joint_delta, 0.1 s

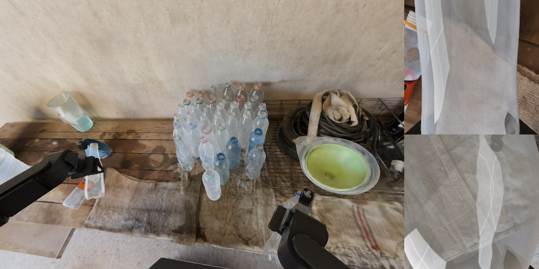R joints -30 60 54 -121 -72 -80 65, 323 -355 123, 16 -9 -98, -48 -88 0, 55. L joints 47 -56 -61 92 76 48 -66, 462 387 123, 21 5 -98, 29 -96 1, 55. Camera 220 -184 704, 61 17 -78, 12 -99 -13

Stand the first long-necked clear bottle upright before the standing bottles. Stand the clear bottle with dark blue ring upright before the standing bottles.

R500499499499500502500493 L499500501500500500500493
